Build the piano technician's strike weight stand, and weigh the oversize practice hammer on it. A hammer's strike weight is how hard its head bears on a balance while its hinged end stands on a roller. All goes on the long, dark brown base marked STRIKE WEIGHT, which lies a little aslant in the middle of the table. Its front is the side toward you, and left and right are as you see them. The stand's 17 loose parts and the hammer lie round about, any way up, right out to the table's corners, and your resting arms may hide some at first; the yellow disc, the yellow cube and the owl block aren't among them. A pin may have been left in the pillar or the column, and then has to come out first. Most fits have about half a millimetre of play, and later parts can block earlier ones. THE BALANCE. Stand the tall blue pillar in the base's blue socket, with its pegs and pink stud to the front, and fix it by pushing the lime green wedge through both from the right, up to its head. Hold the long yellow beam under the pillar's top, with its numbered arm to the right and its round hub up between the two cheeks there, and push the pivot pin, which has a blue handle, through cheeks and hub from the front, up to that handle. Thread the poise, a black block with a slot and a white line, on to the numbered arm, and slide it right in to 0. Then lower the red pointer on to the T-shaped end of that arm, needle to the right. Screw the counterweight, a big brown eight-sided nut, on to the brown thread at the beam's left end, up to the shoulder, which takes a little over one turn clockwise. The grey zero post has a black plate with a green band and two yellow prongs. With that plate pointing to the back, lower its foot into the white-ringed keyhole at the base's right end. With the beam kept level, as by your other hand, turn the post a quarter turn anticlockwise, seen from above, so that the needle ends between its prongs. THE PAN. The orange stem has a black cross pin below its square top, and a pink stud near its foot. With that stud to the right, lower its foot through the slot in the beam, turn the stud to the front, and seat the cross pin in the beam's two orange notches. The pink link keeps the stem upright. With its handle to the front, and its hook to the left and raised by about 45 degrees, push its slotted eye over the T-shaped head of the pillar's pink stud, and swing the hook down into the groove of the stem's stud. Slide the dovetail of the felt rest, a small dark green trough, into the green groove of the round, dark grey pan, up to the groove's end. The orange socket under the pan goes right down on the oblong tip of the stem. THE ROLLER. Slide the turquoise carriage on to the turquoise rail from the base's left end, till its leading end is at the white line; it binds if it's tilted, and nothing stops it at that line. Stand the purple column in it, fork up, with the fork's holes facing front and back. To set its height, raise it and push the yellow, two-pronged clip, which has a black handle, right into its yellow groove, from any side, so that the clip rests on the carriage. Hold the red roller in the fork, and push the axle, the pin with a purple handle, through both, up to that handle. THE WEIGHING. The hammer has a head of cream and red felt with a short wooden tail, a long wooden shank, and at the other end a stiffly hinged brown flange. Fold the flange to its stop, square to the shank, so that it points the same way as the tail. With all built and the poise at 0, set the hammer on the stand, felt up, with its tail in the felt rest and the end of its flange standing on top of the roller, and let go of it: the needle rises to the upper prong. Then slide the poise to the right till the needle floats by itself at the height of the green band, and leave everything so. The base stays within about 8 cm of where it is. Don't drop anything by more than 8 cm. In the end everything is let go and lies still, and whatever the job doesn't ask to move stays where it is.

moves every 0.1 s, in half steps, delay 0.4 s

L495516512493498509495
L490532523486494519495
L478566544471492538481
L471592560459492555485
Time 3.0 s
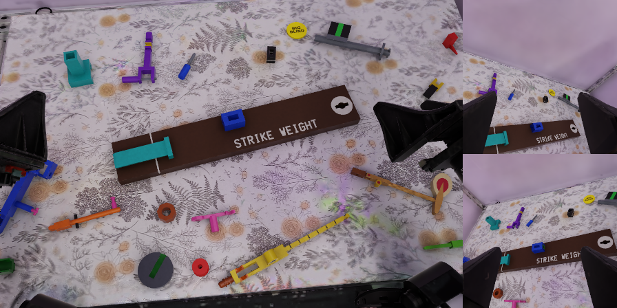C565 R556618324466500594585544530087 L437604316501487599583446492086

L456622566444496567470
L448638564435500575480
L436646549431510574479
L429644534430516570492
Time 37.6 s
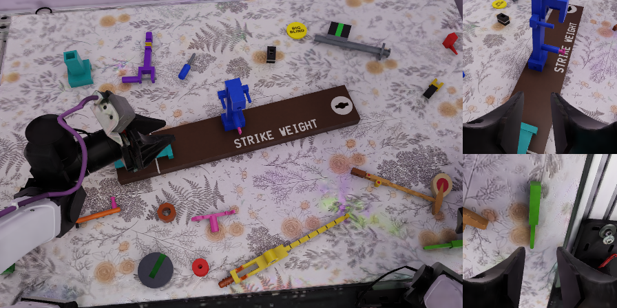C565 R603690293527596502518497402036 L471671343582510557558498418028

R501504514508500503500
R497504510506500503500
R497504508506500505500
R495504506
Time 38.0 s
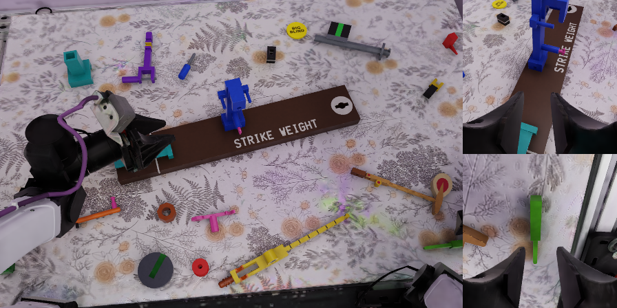C565 R605694294528596504515500401036 L471671343582510557558498418028

R497502506
R498502504
hold
hold
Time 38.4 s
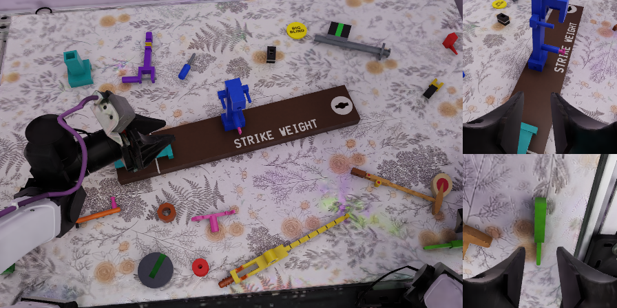C565 R605695295528596506514502401036 L471671343582510557558498418028

hold
hold
R504512498498504500494
R508524497498508500494
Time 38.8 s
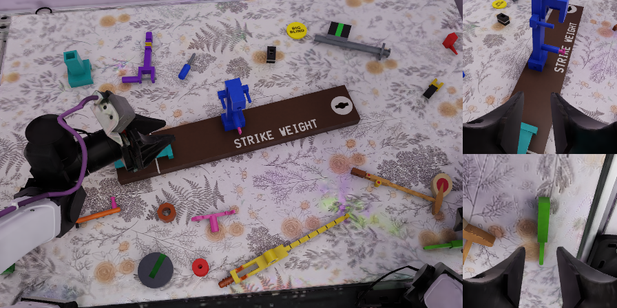C565 R605695295527596507514503401036 L471671343582510557558498418028

R510528497498510498500
R512524499500510498500
R514518503502506496500
R516516505503506494500
R514516503502504496500
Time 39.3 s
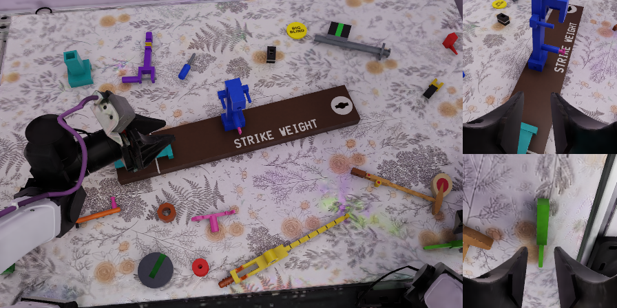C565 R605697295526596506514502401031 L471671343582510557558498418028

R512512503
R512512503
R510510503
R508510503
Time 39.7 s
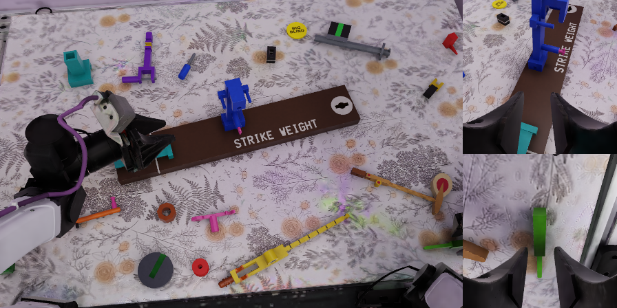C565 R606701295526596505512502401031 L471671343582510557558498418028

R508506503
R506502503
R506500501
hold
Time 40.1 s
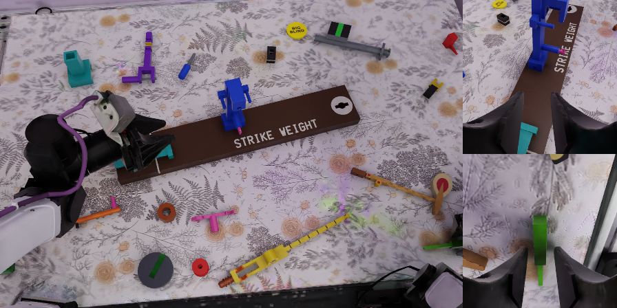C565 R607703295526596505511503401031 L471671343582510557558498418028

hold
hold
R500500500500500498470
R500500500498500500470
